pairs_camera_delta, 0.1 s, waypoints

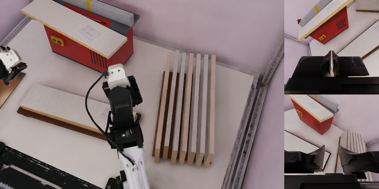R -52 -25 1016, -5 -70 72, 96 -22 -15, 45. L -411 -101 1090, 66 -41 63, 56 83 -5, 0. Camera 1073, 0 -58 -82

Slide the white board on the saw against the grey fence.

R: position x=+5 y=-38 z=+15 rotation rx=+11.3 ry=+12.5 rz=-19.1 grip=-1 | L: position x=+25 y=-37 z=+8 rotation rx=+19.6 ry=-6.7 rz=+11.7
